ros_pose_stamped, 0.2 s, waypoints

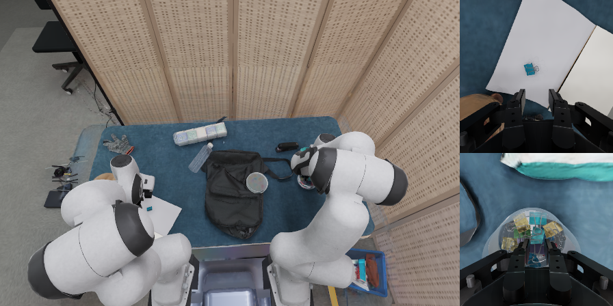R 416 -409 32, -9 -4 -99, -12 -99 5, 22. L 266 409 109, -13 10 -99, -99 -5 12, 34. Camera -96 2 1160, 51 0 -86, 0 -100 0
right_pose: {position: {x: 0.4159, y: -0.4093, z: 0.0316}, orientation: {x: 0.997, y: -0.063, z: -0.045, w: 0.024}}
right_gripper: {position: 0.0220}
left_pose: {position: {x: 0.2664, y: 0.4093, z: 0.1093}, orientation: {x: 0.719, y: -0.690, z: -0.081, w: 0.008}}
left_gripper: {position: 0.0338}

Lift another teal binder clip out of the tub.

right_pose: {position: {x: 0.4160, y: -0.4093, z: 0.0307}, orientation: {x: 0.997, y: -0.062, z: -0.045, w: 0.023}}
right_gripper: {position: 0.0111}
left_gripper: {position: 0.0337}
